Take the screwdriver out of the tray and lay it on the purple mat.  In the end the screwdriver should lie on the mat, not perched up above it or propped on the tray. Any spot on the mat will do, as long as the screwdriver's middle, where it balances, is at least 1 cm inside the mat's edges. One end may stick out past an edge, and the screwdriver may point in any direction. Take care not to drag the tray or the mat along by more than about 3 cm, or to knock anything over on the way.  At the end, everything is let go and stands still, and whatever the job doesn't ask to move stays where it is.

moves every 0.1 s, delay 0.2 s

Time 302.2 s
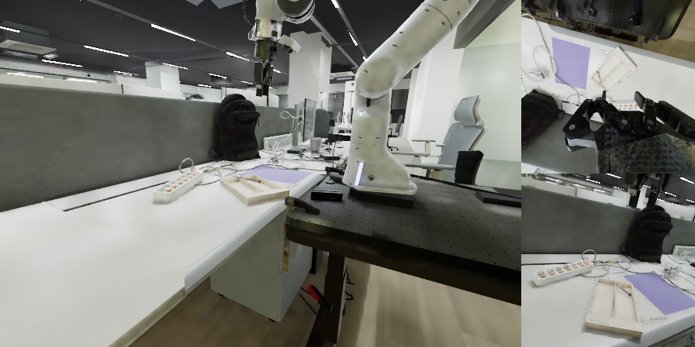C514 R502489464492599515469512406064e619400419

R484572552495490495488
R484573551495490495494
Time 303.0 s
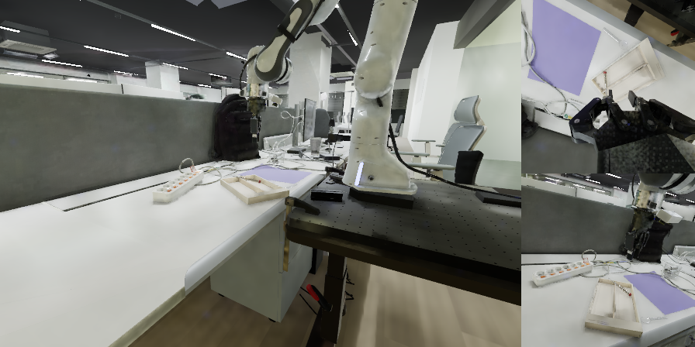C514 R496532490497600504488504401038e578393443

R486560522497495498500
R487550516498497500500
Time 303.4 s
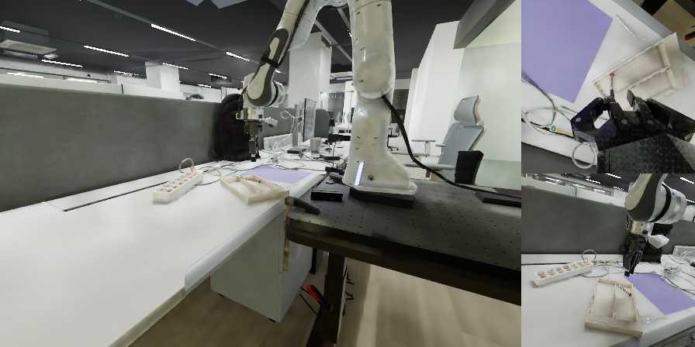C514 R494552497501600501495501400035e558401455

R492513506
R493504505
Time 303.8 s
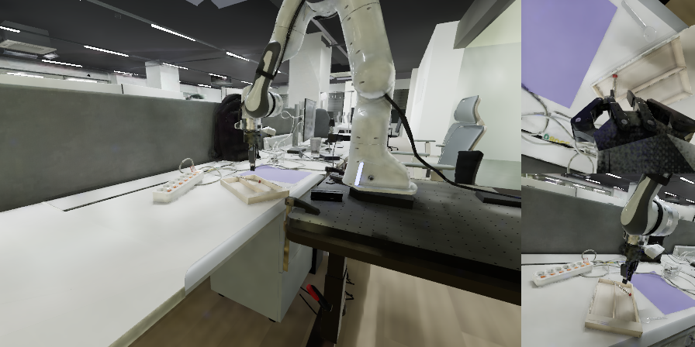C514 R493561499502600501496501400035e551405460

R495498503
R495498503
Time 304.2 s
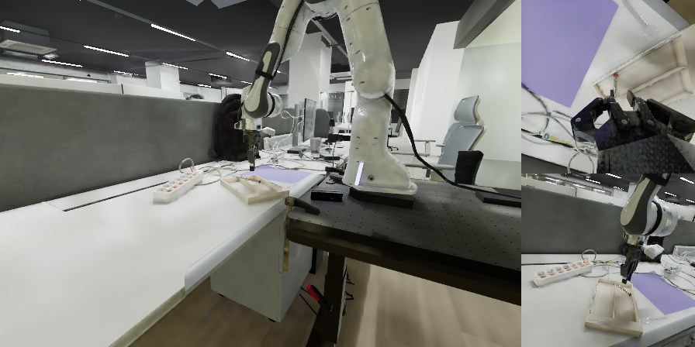C514 R492561499501600501496501400035e550406460

hold
hold
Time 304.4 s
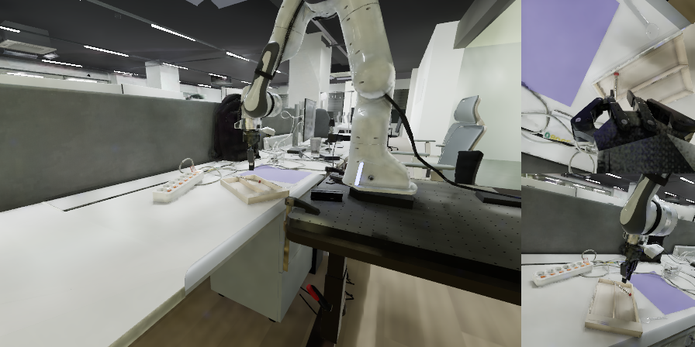C514 R492561500500600500496500400035e550406460

hold
hold
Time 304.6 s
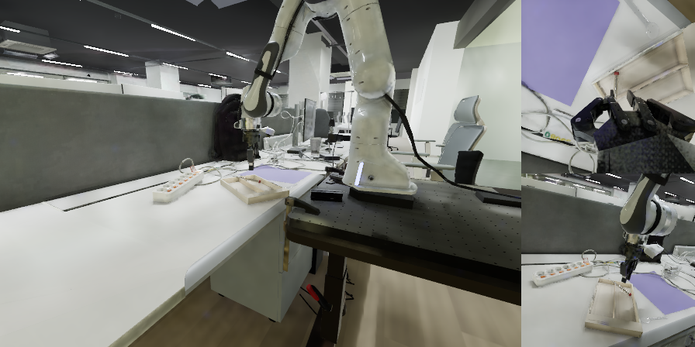C514 R491561500500600500496500400035e550406460

hold
R500508501
R500515502
R500523503
R499529503500501500500
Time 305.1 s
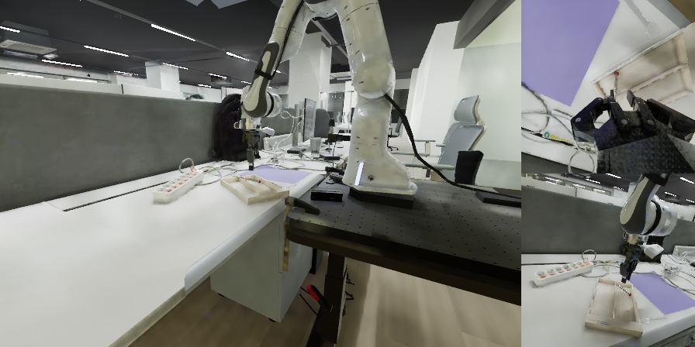C514 R491561500500600500496500400035e550406461

R499529503
R498528502
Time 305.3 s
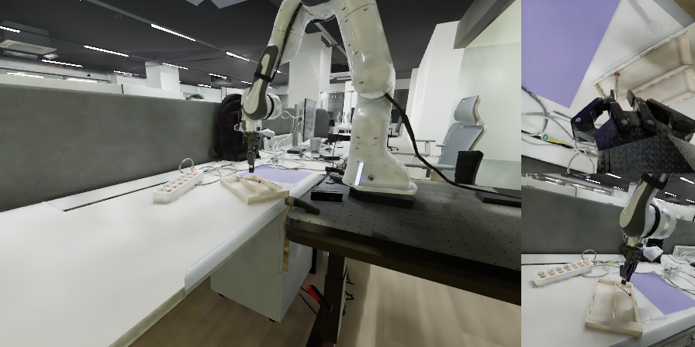C514 R492564500500600500496500400035e548408462

R498523502
R497519501
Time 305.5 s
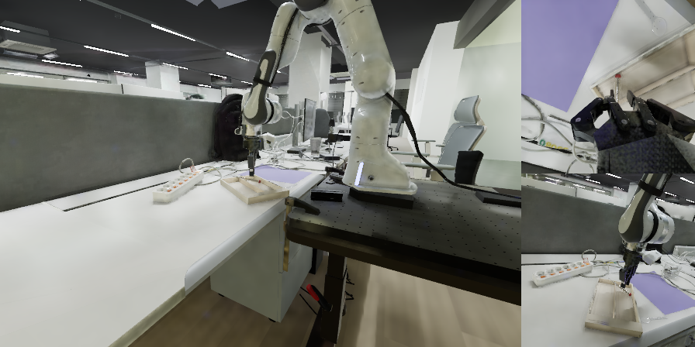C514 R492568500500600500495500400035e545410464

R497513501
R498509501
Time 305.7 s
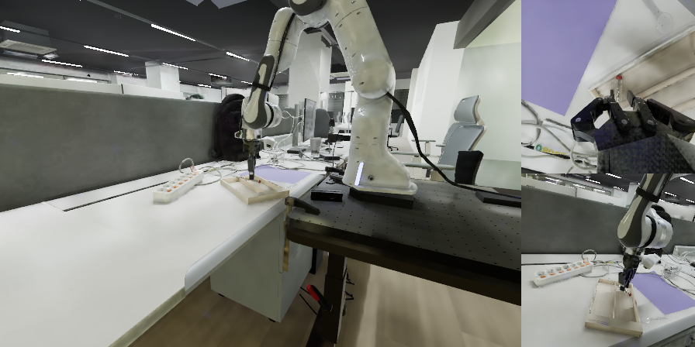C514 R492572500500600500495500400035e543412465

R498505501
R499502501
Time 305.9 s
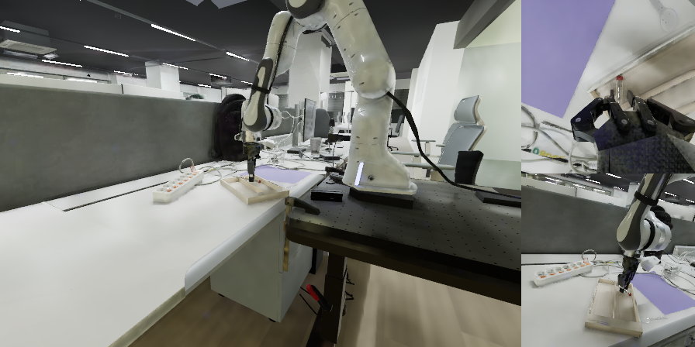C514 R492574500500600500495500400035e542414466

hold
hold
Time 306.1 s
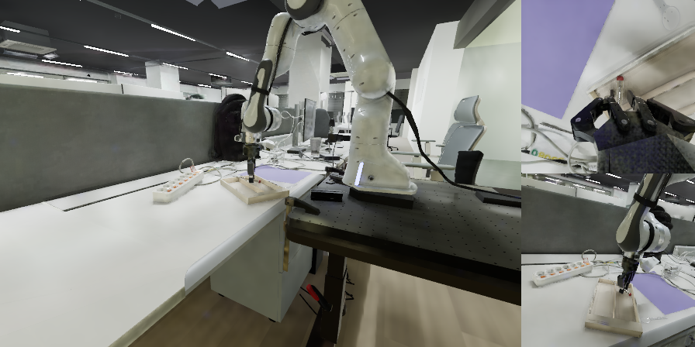C514 R492575500500600500495500400035e541415467

hold
R499499501500500500464
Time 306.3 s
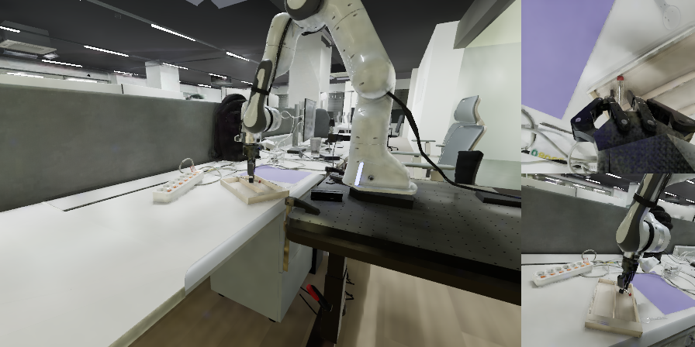C514 R492575500500600500495500400035e541415467

R499499501500500500464
R500499500500500500467
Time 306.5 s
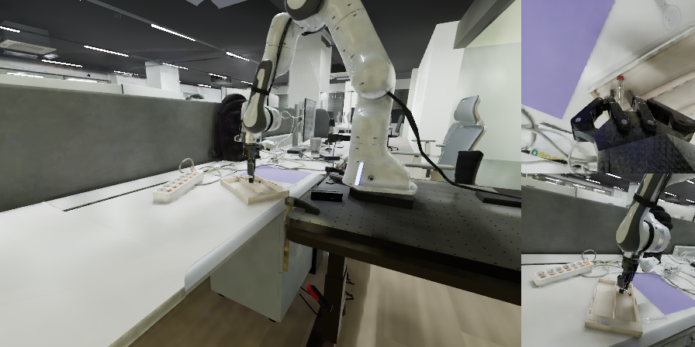C514 R491575500500600500495500400034e541415467

R500500500500500500476
R501500500500500500485
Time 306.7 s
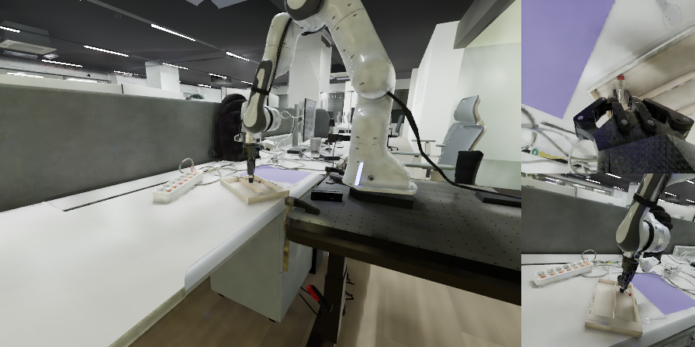C514 R491575501500600500495500400019e541415467

R501500500500500500486
R501500500500500500486
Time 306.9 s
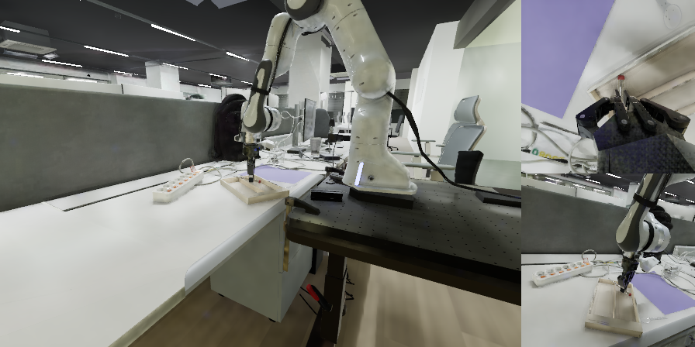C514 R491575501500600500495500400014e541415467

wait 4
R500492499
R500485499
R501473501
R503461502500500499490
R514456512499500496490
R524454522499500493490
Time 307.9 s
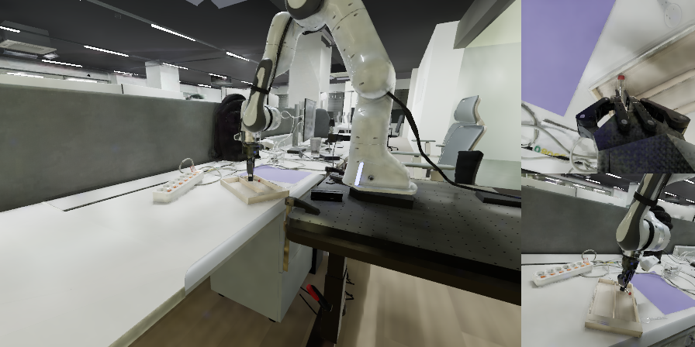C514 R490573501499600500495500400014e542414466

R538460538500500491490
R546468550500499490490
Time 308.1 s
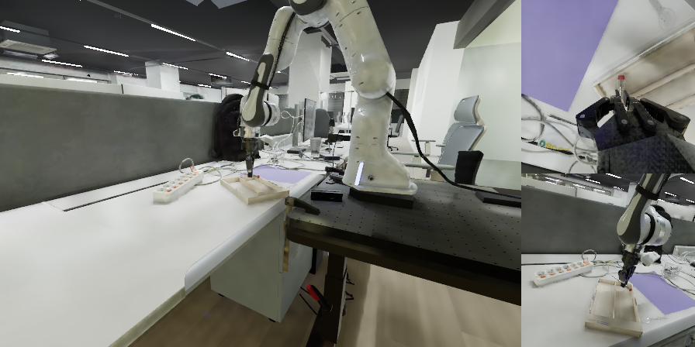C514 R490568503500600500495500400014e545411465

R550479558500499489490
R550488561500499488490
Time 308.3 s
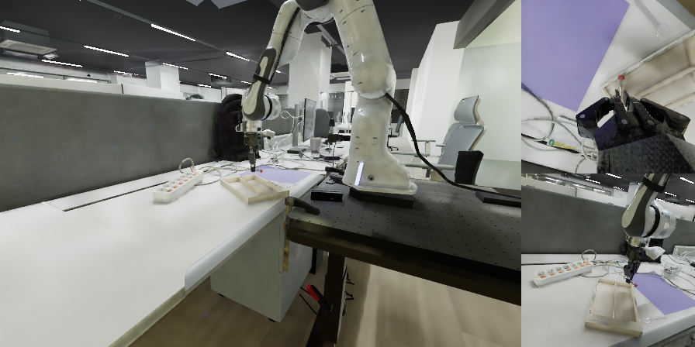C514 R495563508503600499494499400014e549408464

R548498561500499487490
R546507561500498487490
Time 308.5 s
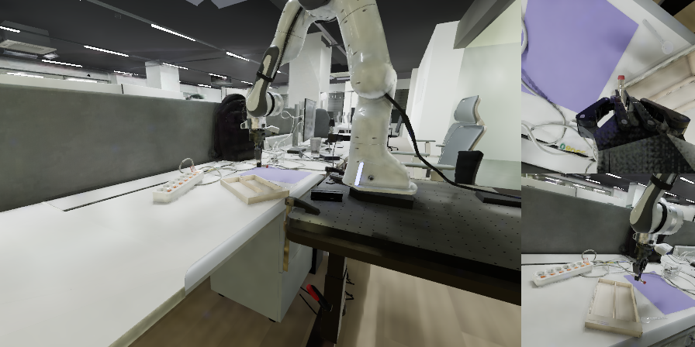C514 R502560517507600499494499400014e552407466

R540518555501498489490
R535527551501498492490
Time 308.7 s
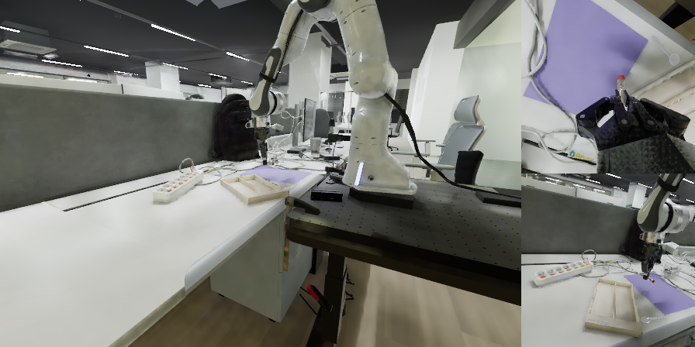C514 R509559525512599498494499400014e553407468

R527532539501498493490
R519534531501498495490
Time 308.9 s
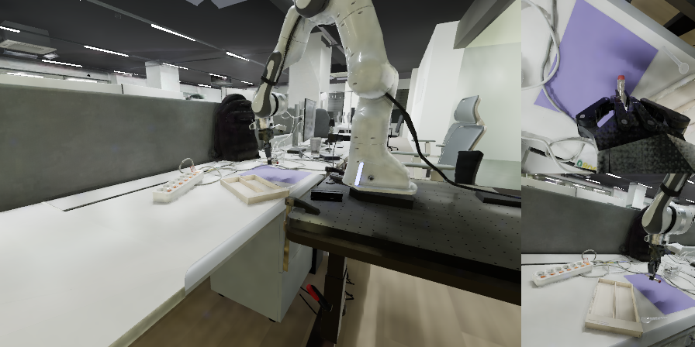C514 R515561533515599498494499400014e552410472

R510531522502498496490
R505527516502498497490
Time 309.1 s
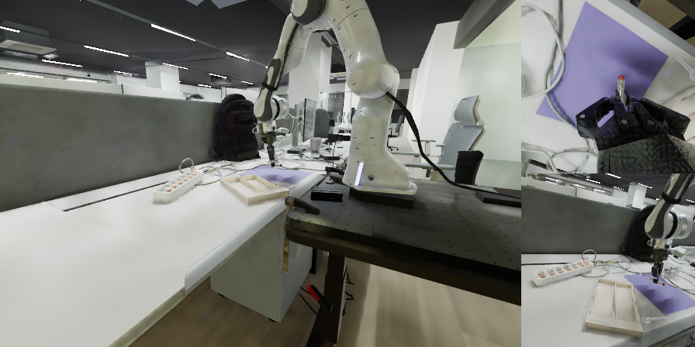C514 R519566537517598497494498400014e551413476

R502520512502498498490
R501514510502498498490
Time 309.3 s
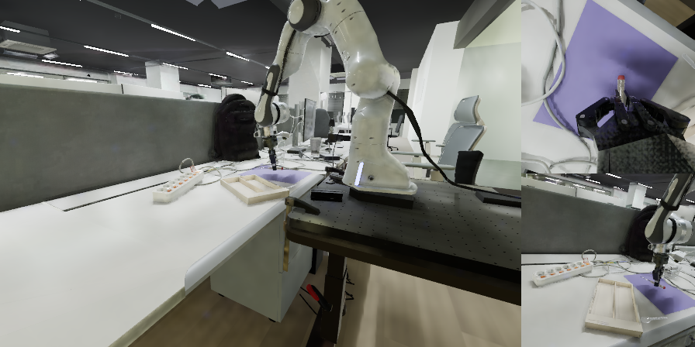C514 R521571539518598497494498400014e549416479

R501507509
R501502508
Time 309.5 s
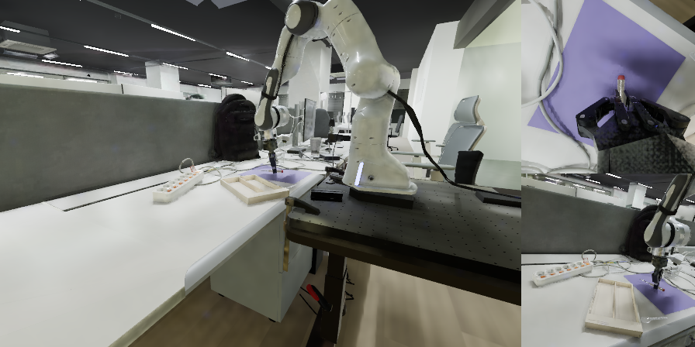C514 R521574540519598497494498400014e547419481

R501500508
R501499507
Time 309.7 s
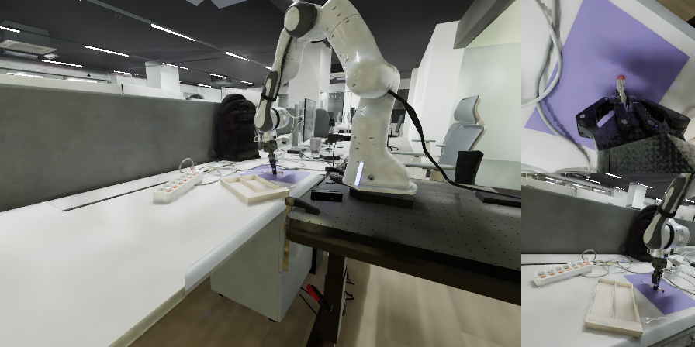C514 R521576540519598497494498400014e546420481

R501499507
R501499506
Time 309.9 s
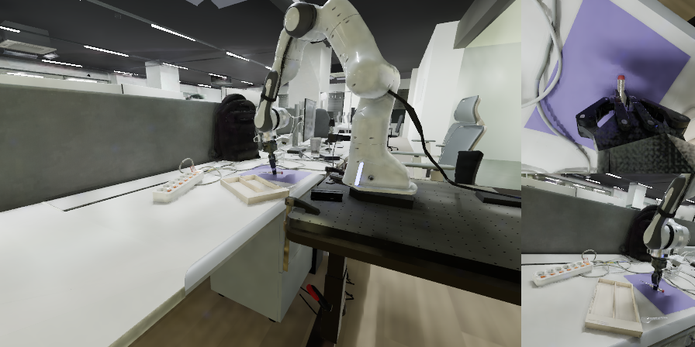C514 R521576540519598497494498400014e546420482

R502499506
R502500504
R502500503
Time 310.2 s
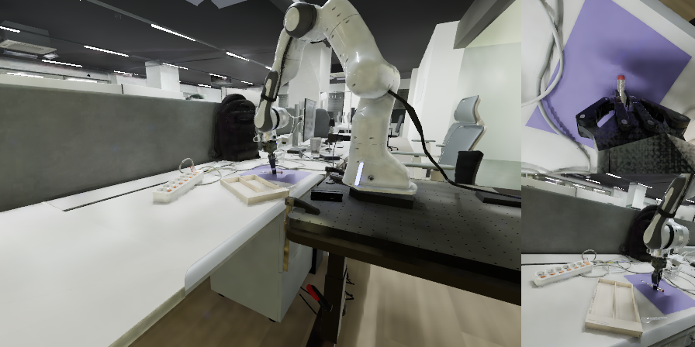C514 R521576541519598498496499400014e546420482

R501500501
hold
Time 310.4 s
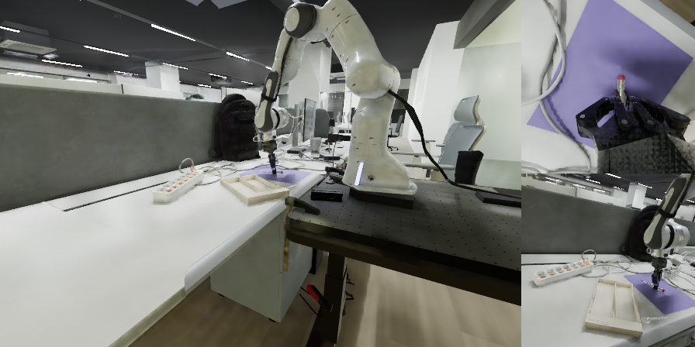C514 R521576542519598499496499400014e546420482

hold
hold
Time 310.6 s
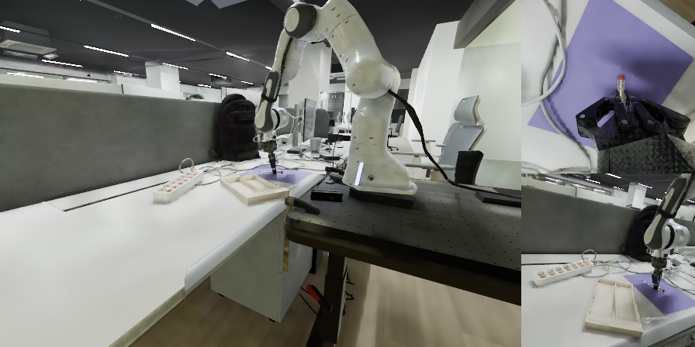C514 R521576542520598499496500400014e546420482

R501499500500501500540
R501499500500500500540
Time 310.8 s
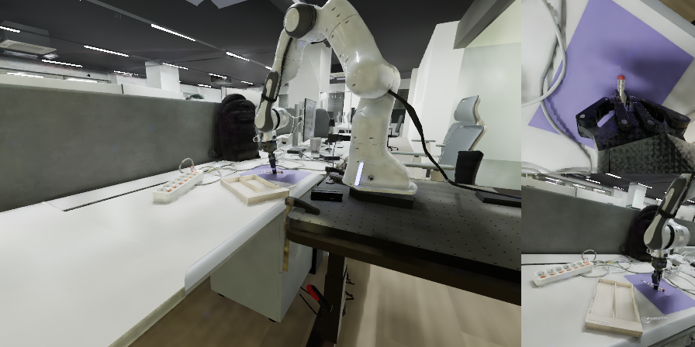C514 R521576542520598499496500400014e546420482

R500499500500500500540
R500499499500500500540
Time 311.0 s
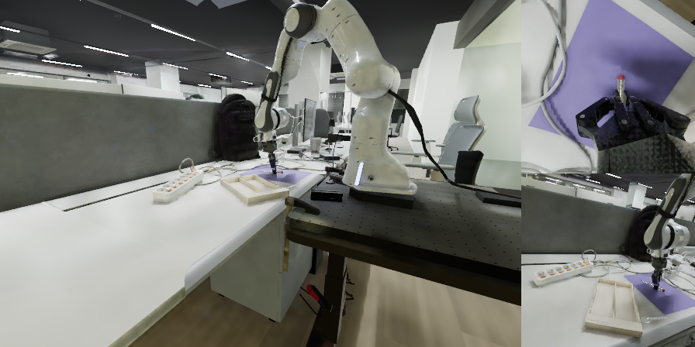C514 R521576542520598499495500400018e546420482

R500498499500500500540
R500497499500500500540
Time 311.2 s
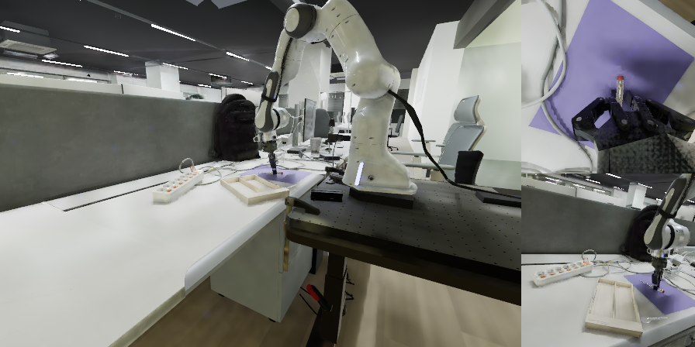C514 R521576542520598499495500400036e546420482

R500488499500500500538
R500479499500500500530
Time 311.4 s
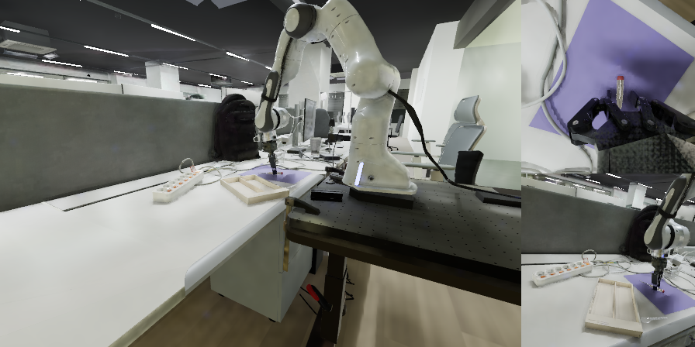C514 R521576542520598499495500400053e546420482

R500462499500500500521
R501447497499500499513
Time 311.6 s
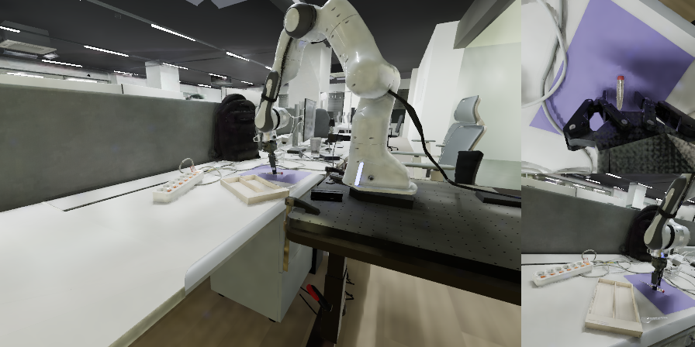C514 R521575543520598499495500400070e546420482

R502441494
R504439492
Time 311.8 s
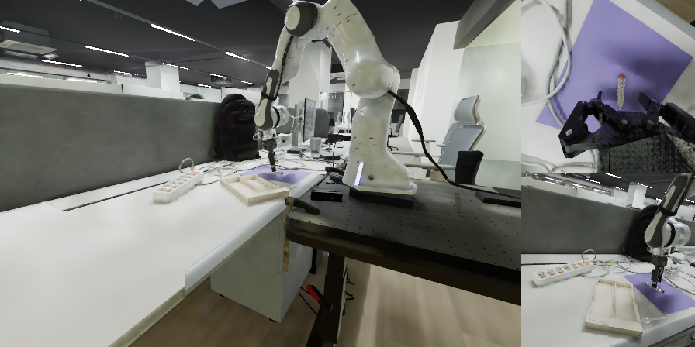C514 R520572544520598500495501400085e548418480

R505449490
R507460488
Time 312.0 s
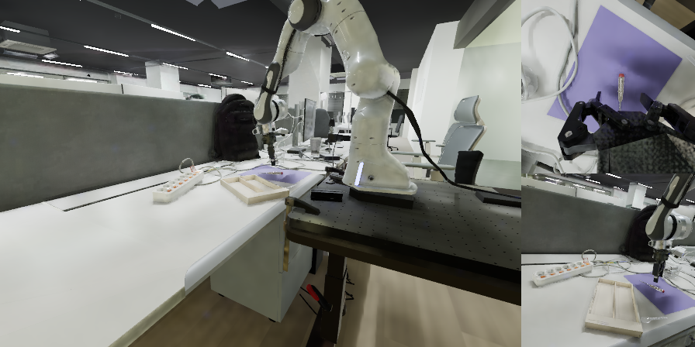C514 R520564545520598500495501400087e550414478

R508475488
R507486488
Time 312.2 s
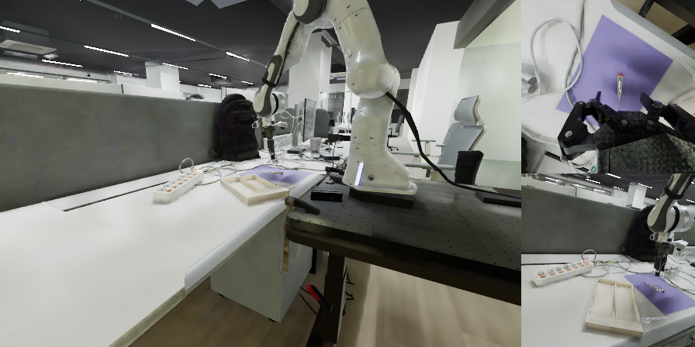C514 R519557545520598500495501400087e553411475

R507493489
R506496490
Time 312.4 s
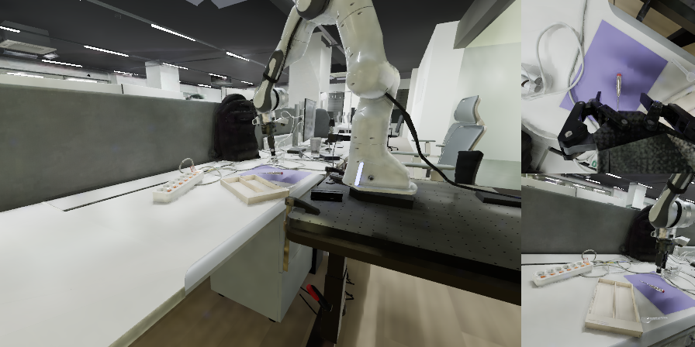C514 R520553545520598500495501400087e555409473

R506496491
R505495491
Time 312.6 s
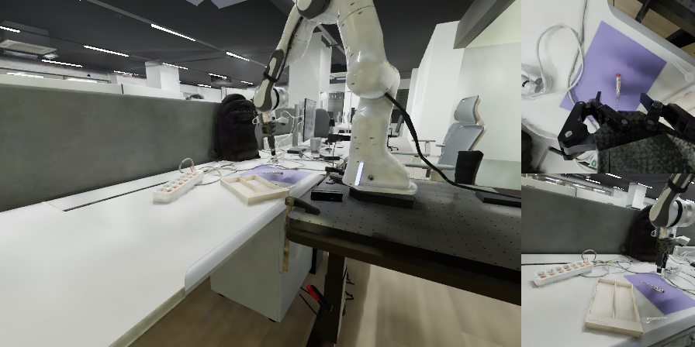C514 R520553544520598500495501400087e555408473

R504495493
R503495495
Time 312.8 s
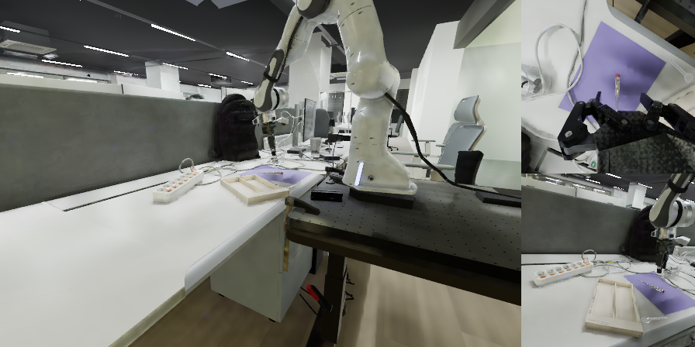C514 R520553544520598499495501400087e555408473

R502496497
R501498499
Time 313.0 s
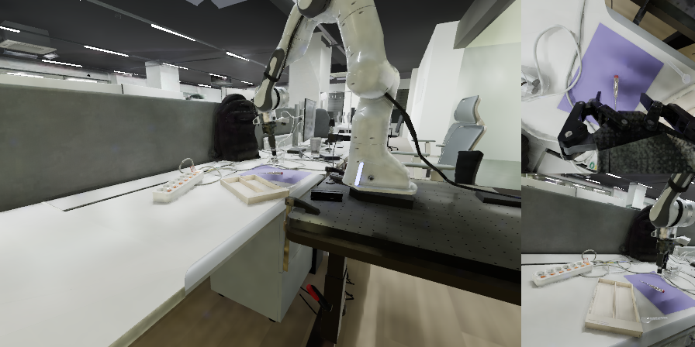C514 R521553543520598499495500400087e556408472

hold
hold
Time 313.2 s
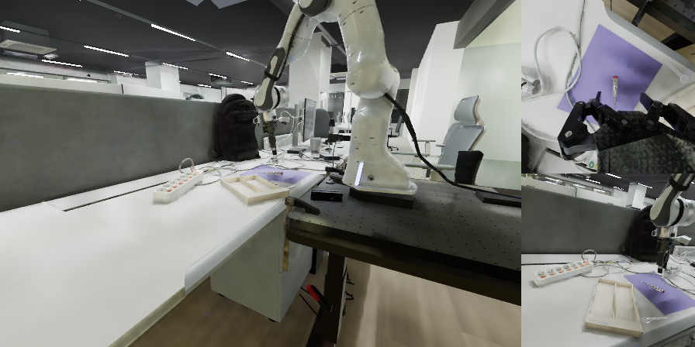C514 R521552542520598499495500400087e556407471

hold
hold
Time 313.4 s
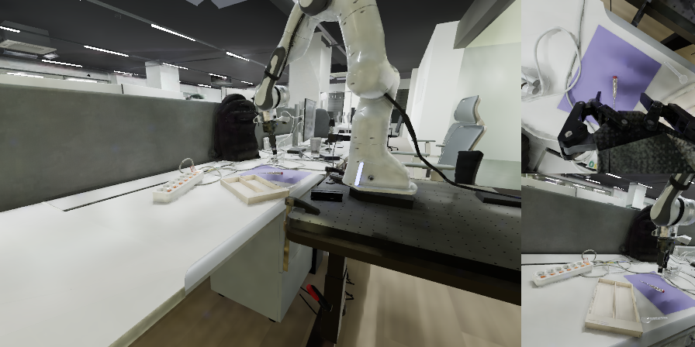C514 R521551542520598499495500400087e557407471

hold
hold
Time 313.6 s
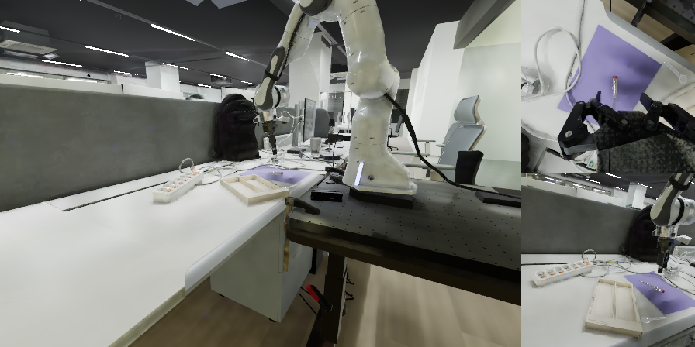C514 R521551542520598499495500400087e557407471

hold
hold
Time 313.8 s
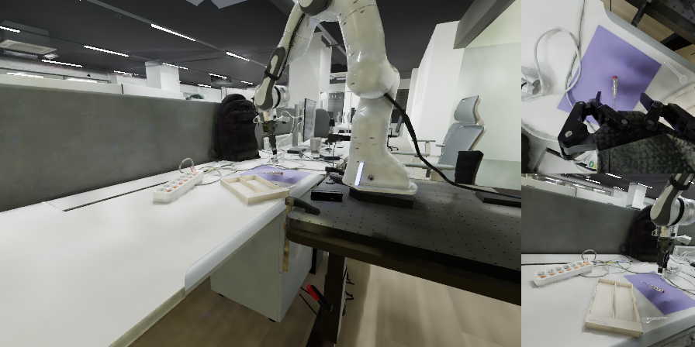C514 R521551542520598499495500400087e557407471

hold
hold
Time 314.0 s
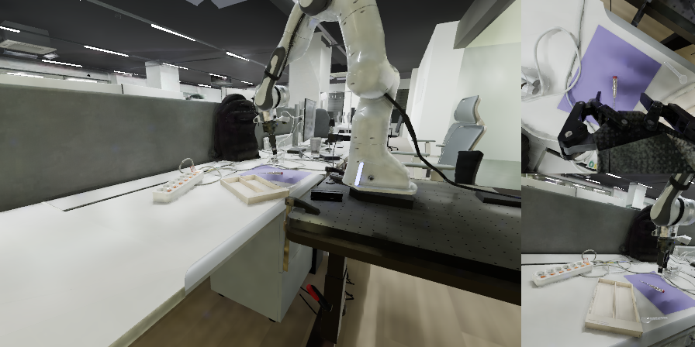C514 R521551542520598499495500400087e557407471

hold
hold
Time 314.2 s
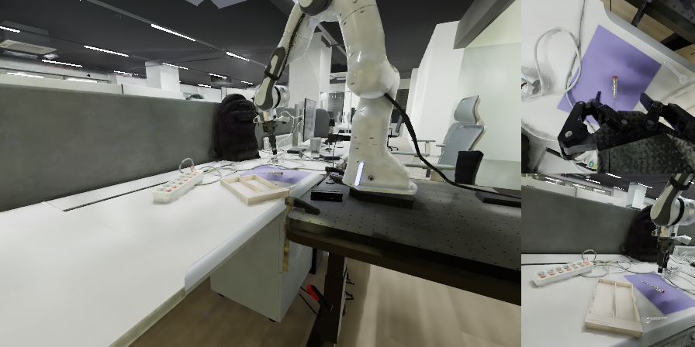C514 R521551542520598499495500400087e557407471

hold
hold
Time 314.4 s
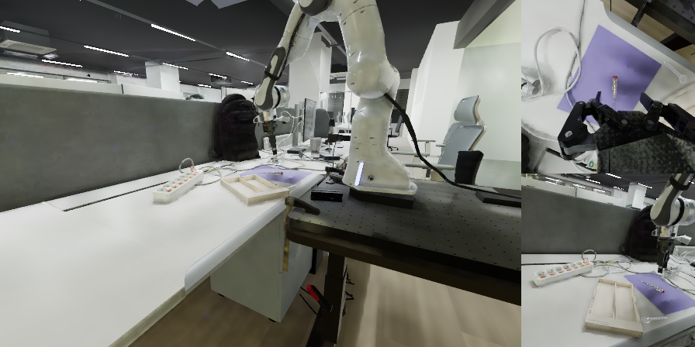C514 R521551542520598499495500400087e557407471

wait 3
R499500502
done
